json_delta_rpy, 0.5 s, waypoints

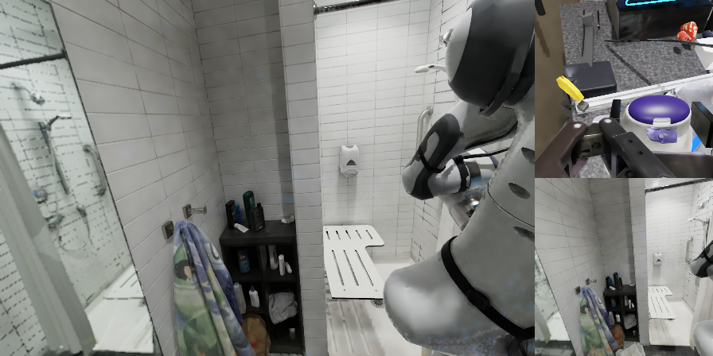R 29 -202 381, -82 26 -51, 29 96 1, 62. Camera -165 320 757, 95 -19 -26, -23 -97 -11

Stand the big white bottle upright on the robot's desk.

{"arm": {"position": {"x": -28.2, "y": 2.5, "z": -40.0}, "rotation": {"roll": -1.3, "pitch": -1.7, "yaw": 0.4}, "grip": 0.26}}
